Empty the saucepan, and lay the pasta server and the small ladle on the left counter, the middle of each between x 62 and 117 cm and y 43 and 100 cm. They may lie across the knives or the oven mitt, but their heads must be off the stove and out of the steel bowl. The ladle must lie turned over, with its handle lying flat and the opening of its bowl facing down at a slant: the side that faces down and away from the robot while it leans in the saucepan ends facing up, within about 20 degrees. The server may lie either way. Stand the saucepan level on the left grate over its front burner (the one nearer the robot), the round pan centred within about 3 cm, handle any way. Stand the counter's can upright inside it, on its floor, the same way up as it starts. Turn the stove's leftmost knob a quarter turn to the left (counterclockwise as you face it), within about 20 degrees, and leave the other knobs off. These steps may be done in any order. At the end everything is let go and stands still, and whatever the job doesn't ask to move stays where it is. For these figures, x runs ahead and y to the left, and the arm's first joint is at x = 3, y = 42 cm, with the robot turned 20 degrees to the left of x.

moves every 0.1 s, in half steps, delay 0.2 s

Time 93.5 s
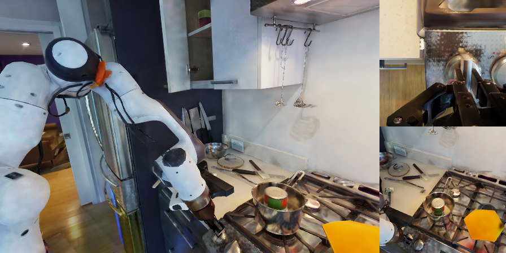C513 R516630386533592520553500415013e420488384

R498500504500500500488
R498500504500500500488
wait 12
R498500504493480496490
R498500504487462491490
R498500504474430485490
R499500502466404479490
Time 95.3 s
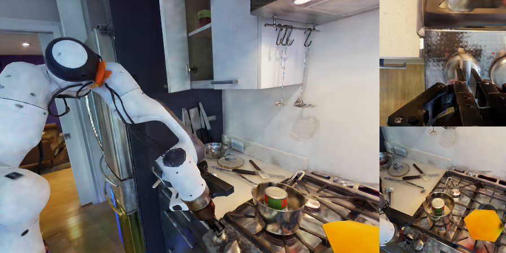C513 R516630386533592521556498417012e420488384

R499500502457382474490
R499500502452368470490
R499500502451364469490
R499500502451364469490e493504510
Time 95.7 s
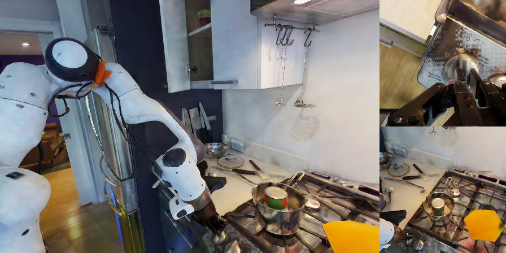C513 R516630386533592521586479454012e420489385

R501500503458380473490e494504508
R502500501462398477490
R502500501473424482490
R502500501479444488490
